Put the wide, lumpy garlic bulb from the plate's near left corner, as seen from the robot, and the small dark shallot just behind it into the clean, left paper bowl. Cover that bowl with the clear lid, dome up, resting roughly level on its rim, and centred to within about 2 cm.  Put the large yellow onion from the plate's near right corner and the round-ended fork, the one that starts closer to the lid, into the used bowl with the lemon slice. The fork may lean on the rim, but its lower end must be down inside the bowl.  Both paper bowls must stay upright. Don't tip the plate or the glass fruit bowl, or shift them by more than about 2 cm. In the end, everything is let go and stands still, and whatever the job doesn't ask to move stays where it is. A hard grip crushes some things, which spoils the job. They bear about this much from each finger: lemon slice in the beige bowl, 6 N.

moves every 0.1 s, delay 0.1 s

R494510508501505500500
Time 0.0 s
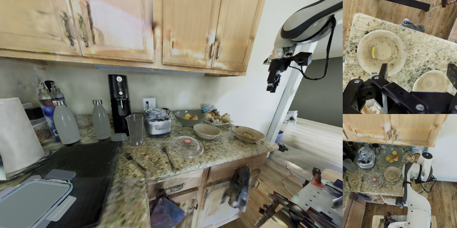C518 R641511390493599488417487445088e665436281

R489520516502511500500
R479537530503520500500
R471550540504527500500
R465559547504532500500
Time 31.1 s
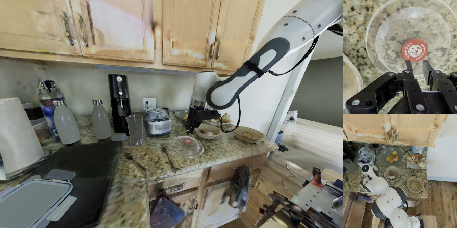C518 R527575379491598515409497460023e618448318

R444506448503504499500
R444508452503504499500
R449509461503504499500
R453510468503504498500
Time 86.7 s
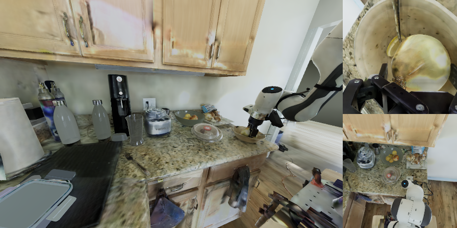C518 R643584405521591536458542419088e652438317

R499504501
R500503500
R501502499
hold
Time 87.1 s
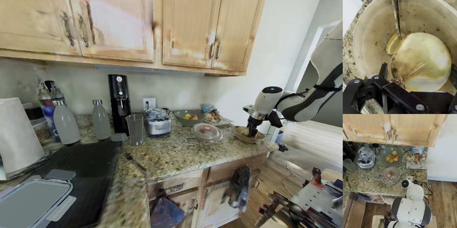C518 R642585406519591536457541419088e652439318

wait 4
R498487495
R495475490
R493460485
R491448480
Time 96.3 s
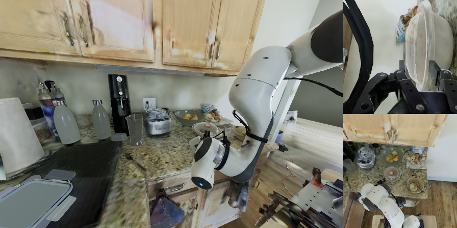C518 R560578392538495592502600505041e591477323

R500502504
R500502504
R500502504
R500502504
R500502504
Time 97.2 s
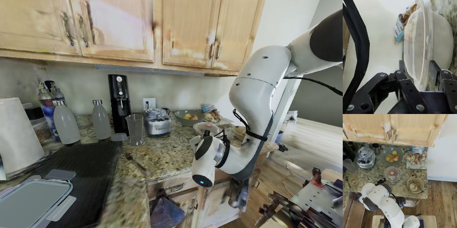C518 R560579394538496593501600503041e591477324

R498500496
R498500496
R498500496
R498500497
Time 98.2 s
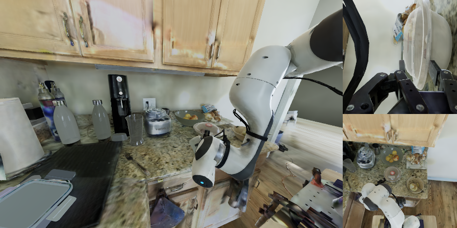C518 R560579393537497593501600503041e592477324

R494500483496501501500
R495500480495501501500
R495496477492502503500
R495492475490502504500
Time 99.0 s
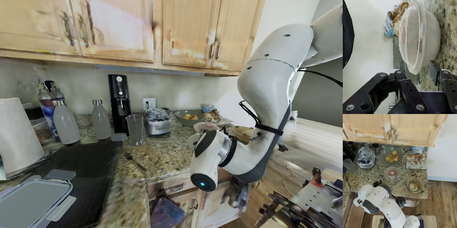C518 R553576382536510593497599490041e594470320

R504460490485501506500
R507465494487501505500
R509479497491501503500
R509492498494502502500
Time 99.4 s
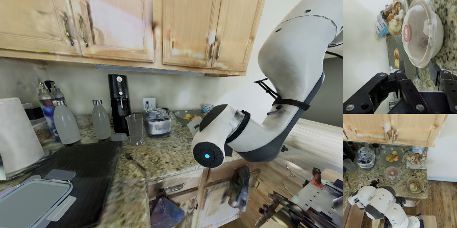C518 R551563377535527590490596475041e606455316

R508501499496502501500
R506506499497502501500
R505507500497502501500
R504505500497502501500
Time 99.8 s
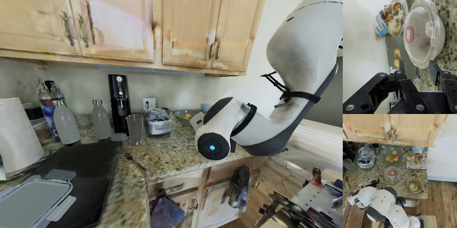C518 R552561376534529589490596473041e609452314

R503504501498502501500
R502502501
hold
hold
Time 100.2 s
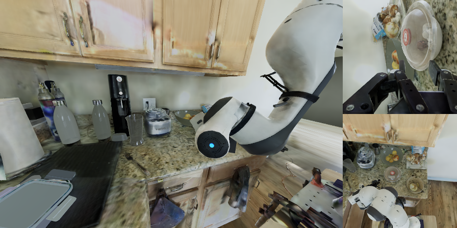C518 R553562377535531588489595471041e610452315

hold
hold
hold
hold
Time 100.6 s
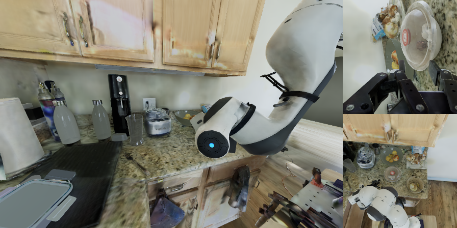C518 R553562376535531588489595471041e610452315

hold
hold
hold
hold
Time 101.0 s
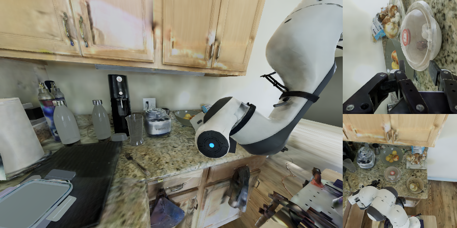C518 R553562376535531588489595471041e610452315

hold
hold
hold
hold
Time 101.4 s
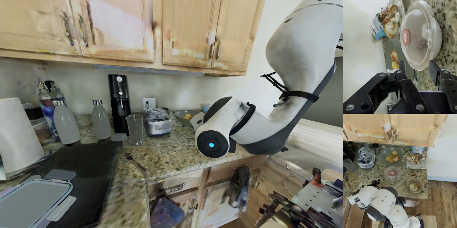C518 R553562376535531588489595471041e610452315

done
